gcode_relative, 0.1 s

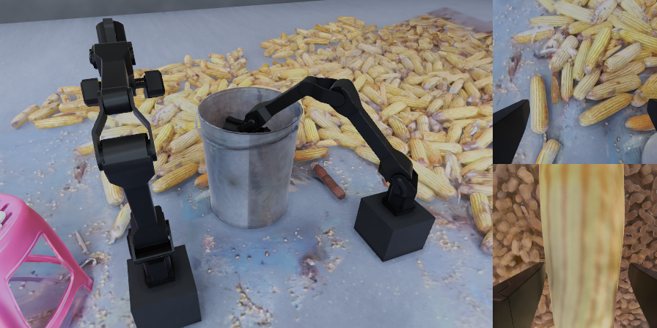R 322 -16 75, 10 2 -99, 71 -70 6, 60. L 357 323 406, 76 -1 -65, -1 -100 1, 86. Camera -523 302 761, 78 -27 -57, -34 -94 -1

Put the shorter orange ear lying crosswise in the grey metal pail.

T1 G91 G1 X-0.4 Y-0.1 Z5.4 A0.0 B0.0 C0.0 S60.0
